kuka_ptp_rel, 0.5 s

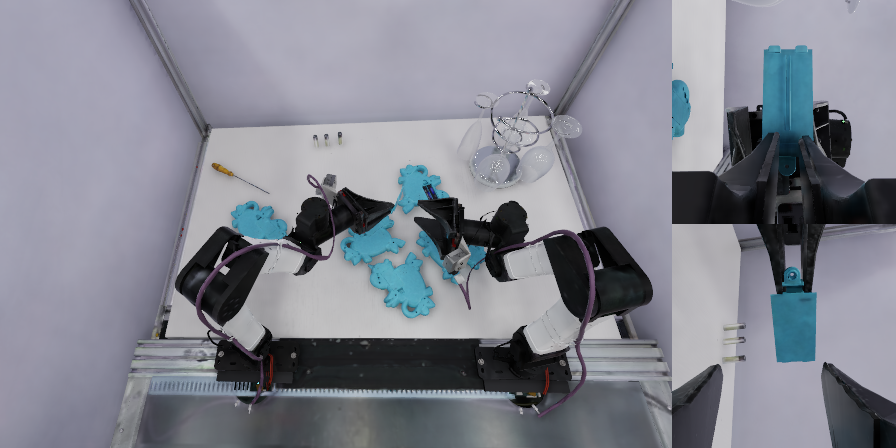R joints 13 94 23 71 -68 -82, 302 -83 167, 15 99 0, 16 -2 99, 57. L joints -33 93 32 56 20 -91, 313 -1 181, 60 -79 -9, 9 -4 100, 12. Camera -152 50 934, 48 8 -87, 4 -100 -6

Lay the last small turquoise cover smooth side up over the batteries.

R: PTP_REL {A1 -0.02, A2 0.25, A3 0.00, A4 0.38, A5 0.05, A6 0.16}
R: GRIP(58.1)
L: PTP_REL {A1 -0.01, A2 -0.08, A3 -0.11, A4 0.02, A5 0.01, A6 0.01}
L: GRIP(0.0)
